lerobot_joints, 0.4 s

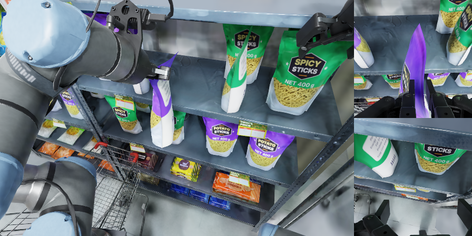R joints 76 -126 111 -103 -83 -12, 371 -231 324, 48 0 -88, -1 -100 0, 88. L joints 18 -136 130 -114 -51 -49, 366 135 267, 71 -18 -68, -24 -97 1, 17. Camera -39 15 559, 66 13 -74, 12 -99 -6
{"right_j1.pos": 76.3, "right_j2.pos": -125.7, "right_j3.pos": 111.0, "right_j4.pos": -103.4, "right_j5.pos": -83.4, "right_j6.pos": -12.5, "right_grip.pos": 100, "left_j1.pos": 17.6, "left_j2.pos": -136.3, "left_j3.pos": 130.4, "left_j4.pos": -113.9, "left_j5.pos": -51.3, "left_j6.pos": -48.6, "left_grip.pos": 19}

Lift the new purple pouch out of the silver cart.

{"right_j1.pos": 76.3, "right_j2.pos": -125.7, "right_j3.pos": 111.0, "right_j4.pos": -103.4, "right_j5.pos": -83.4, "right_j6.pos": -12.5, "right_grip.pos": 100, "left_j1.pos": 30.0, "left_j2.pos": -122.8, "left_j3.pos": 135.0, "left_j4.pos": -149.9, "left_j5.pos": -54.0, "left_j6.pos": -28.6, "left_grip.pos": 0}
